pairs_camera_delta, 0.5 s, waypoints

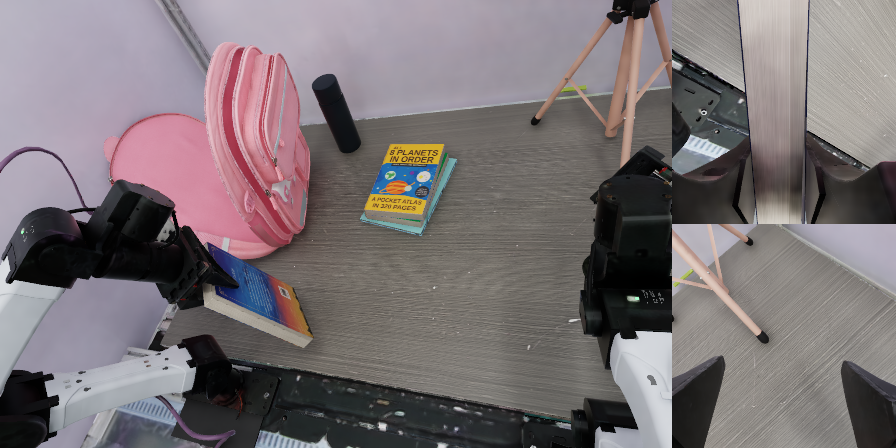R 427 -28 521, 76 -52 38, 64 67 -37, 86. L -180 100 648, 44 20 88, 68 -70 -19, 25. Camera 702, -33 -59 -74

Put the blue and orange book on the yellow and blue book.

R: position x=+0 y=+0 z=+0 | L: position x=+69 y=-32 z=-23 rotation rx=+1.8 ry=+1.8 rz=-12.1 grip=-25
